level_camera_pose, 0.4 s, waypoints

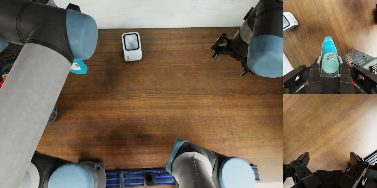R 291 554 325, 0 100 1, 79 0 -61, 85. L -228 524 364, 0 100 3, -35 3 -94, 30. Camera 894, 2 93 37, 100 -2 0
R573638331500600501579500439085 L443631341500600503465503406030

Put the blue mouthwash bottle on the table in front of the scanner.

L470662319500600501418501442000
